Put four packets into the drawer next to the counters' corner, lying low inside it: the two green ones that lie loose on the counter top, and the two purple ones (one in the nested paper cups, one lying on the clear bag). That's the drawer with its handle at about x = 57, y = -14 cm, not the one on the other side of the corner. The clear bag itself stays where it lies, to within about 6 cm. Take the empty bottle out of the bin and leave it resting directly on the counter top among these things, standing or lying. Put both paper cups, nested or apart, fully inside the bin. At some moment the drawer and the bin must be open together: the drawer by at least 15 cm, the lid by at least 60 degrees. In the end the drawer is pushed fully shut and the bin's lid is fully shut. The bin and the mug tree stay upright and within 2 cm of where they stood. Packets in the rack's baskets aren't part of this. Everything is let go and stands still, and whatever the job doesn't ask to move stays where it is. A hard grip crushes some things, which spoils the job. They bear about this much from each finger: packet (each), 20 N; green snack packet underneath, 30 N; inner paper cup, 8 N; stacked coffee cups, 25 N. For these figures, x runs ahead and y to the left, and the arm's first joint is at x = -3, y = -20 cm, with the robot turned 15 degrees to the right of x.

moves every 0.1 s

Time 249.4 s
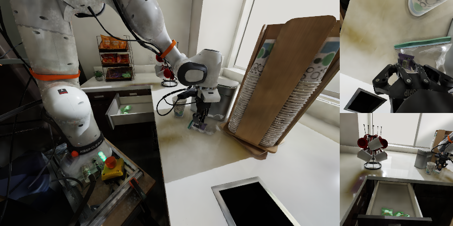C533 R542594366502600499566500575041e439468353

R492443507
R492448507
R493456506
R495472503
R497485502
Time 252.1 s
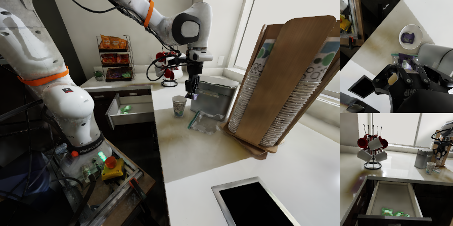C533 R528561387499600498549502587041e424462339

R440493563501476500490
R438504561501476500490
R439509560501475500490
R440512558501476499490
R441514557502477499490
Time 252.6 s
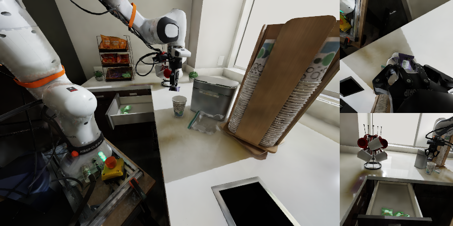C533 R506562412498600497523503597041e419461339

R443518557503478499490
R443522557503479499490
R444525557503480499490
R444528559504481500490
R444530560504481501490
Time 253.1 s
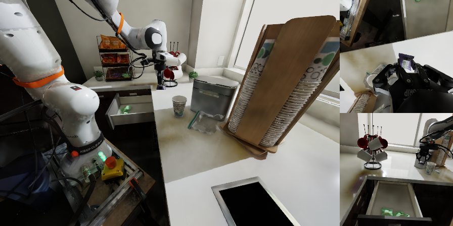C533 R484569434500600497498503600041e418461344

R445531561503482501490
R446531561503481501490
R446530562503481501490
R447529564503481501490
R448528565503482502490
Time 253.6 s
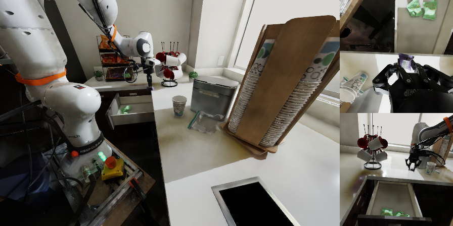C533 R461579455501600497476503597041e418463356

R448528566502482502490
R448529567502481502490
R449531568502481502490
R449533568502481502490
R457545565502483502490
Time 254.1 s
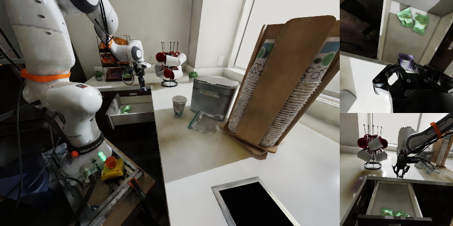C533 R441589476501600497456503590041e417469374

R465556561503485502490
R482571551502490502490
R496580543502494502490
R506581534502496502490
R510578529502497502490
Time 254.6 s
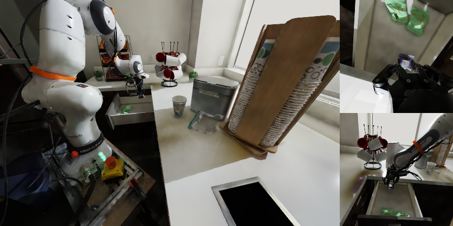C533 R434615490501600497448503585041e418483393

R511567523503497502490
R511557519503498502490
R509547515503498502490
R507541512503498502490
R505535510503498501490
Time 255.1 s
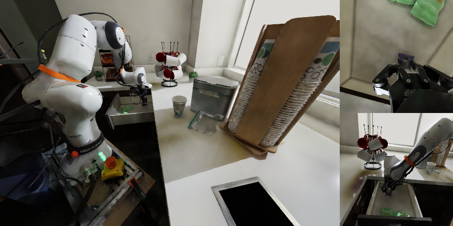C533 R437635493501600496447504585041e421496404

R503532509503498501490
R502521508503499501490
R502512508504499501490
R502504507504499501520
R502500506503498501520
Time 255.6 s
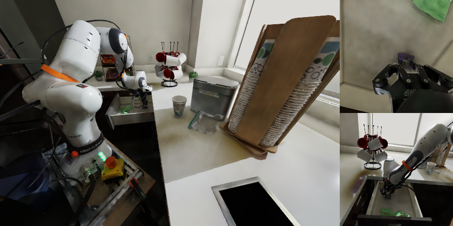C533 R438642494501600497447503585045e422501407

R501499505503499502520
R501500504503499502511
R501501503502499502500
hold
R496501500
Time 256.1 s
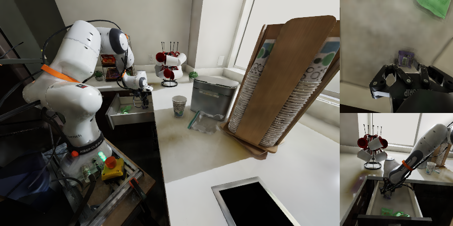C533 R439642495500600498446502584061e423501407

R495501500
R496501500
R498500499
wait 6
R500484499
R500468499
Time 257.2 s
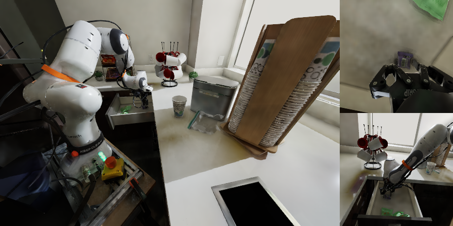C533 R438641496499600499446500584061e423500407

R499445496497497500500
R497427490493494500500
R494413481488489500500
R493407476484485500500
R495407471481482499500
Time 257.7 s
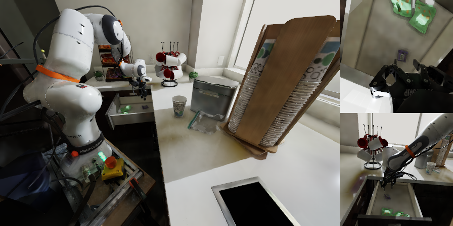C533 R436617493498599489437507577061e421489399

R498409469480481498500
R503420464479479497528
R507429459478478497528
R511442453476476497526
R514451449474474497517
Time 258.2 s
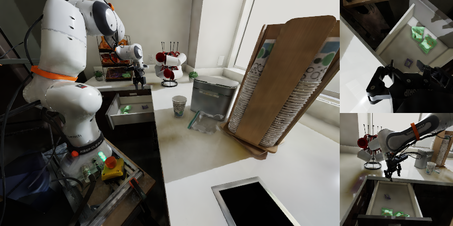C533 R435590479503593464418523552085e419482392

R518460444473473496508
R520465440472472496500
R522468436472472496500
R523467434472471496500
R523467431473471496500
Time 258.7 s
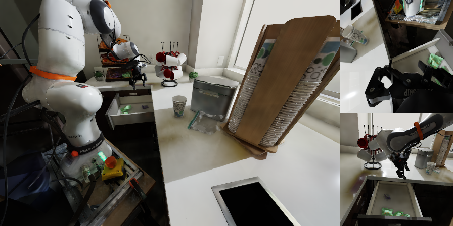C533 R441580457522575438406534508089e417480390

R523465428473471496500
R523464427473471496500
R523463427473471496500
R526466430474470496500
R528468434474470497500
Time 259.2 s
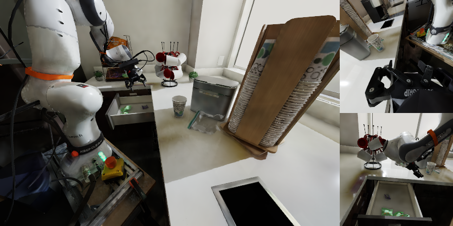C533 R448572432546551428411527462089e414474382

R533472440474470497500
R538476446474470497500
R547483453479474496500
R555489458483478497500
R567500469488481498500
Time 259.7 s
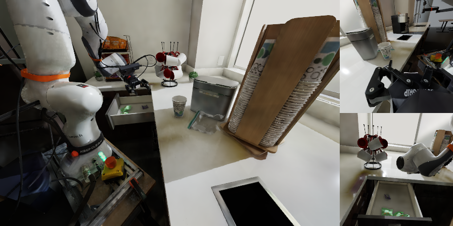C533 R463569414570528434429510430089e413469374

R577508477490484498500
R583515486492486499500
R584519493493488499500
R572518500494490499500
R559516505495491498500
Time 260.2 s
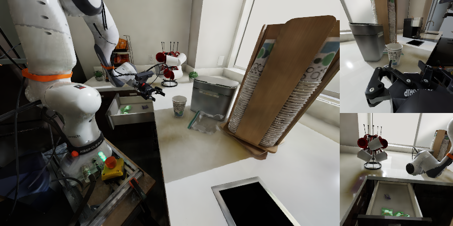C533 R490577407579521442441499419089e419469373

R538509508497494498500
R521503510499495497500
R512497511501497497500
R509494512502497497500
R509493512502497497500
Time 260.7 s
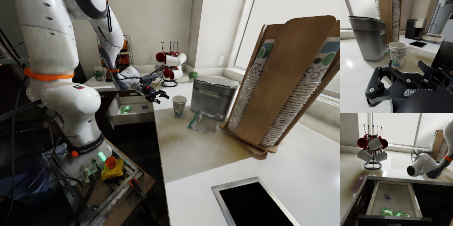C533 R496580407580519444443496418089e421471376

R509493512502497497500
R507495510502498498500
R505497506
R503499503
R501500500
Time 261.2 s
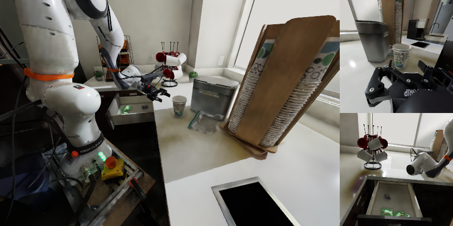C533 R498578410582519446445499416089e421471376

hold
hold
hold
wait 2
R511506493
R522511487
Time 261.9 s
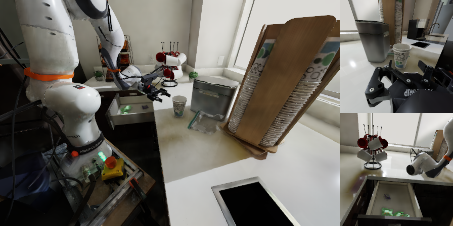C533 R499579410582519446445499416089e422471376

R532514480
R538515475
R538513473
R537511473
R533508475
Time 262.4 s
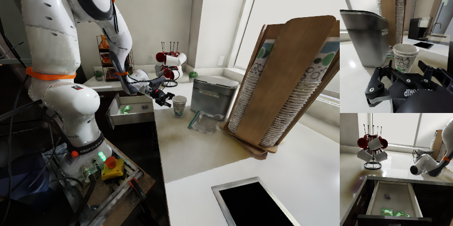C533 R513583401582518446445498416089e426472377

R530507476
R519505484
R509503490
R502502496
R499502499
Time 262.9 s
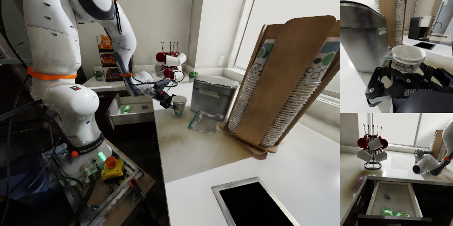C533 R520584397582518446445498417089e429473376

hold
hold
hold
hold
R500500499501500500475
R500499499501500500475
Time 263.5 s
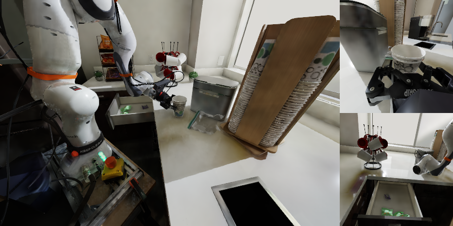C533 R519585397582519446445499416082e429472376

R500499500501500500478
R500499500500500500488
R499499500500500500488
R499499500501501500489
R499490500
R499481500
R497470502
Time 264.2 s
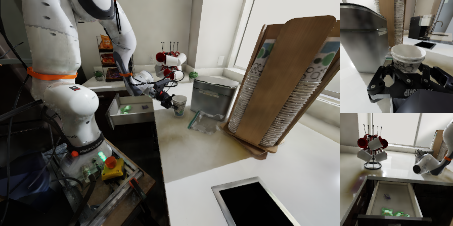C533 R520583397582519446445501416076e429472375

R494462503
R491460503
R489462501497501501490
R489473498497502501490
R490483496496502501490
